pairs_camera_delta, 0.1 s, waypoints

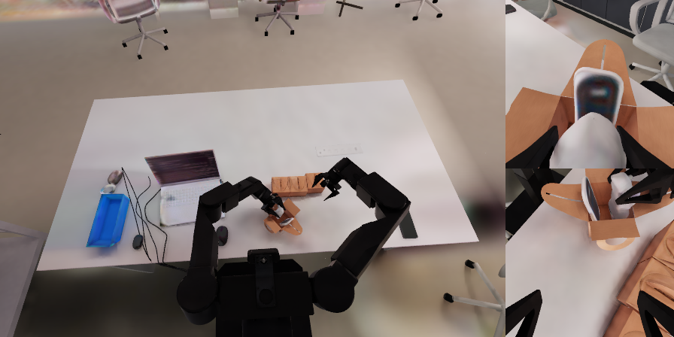R 331 119 1173, -51 69 51, -59 -71 38, 83. L 146 227 1224, 72 69 10, -63 70 -34, 48. Camera 1311, -2 -45 -89

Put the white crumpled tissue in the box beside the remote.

R: position x=+1 y=-1 z=+0 rotation rx=+0.2 ry=-0.1 rz=-0.1 grip=+2 | L: position x=+2 y=+8 z=+5 rotation rx=-0.2 ry=-0.3 rz=+0.7 grip=-4
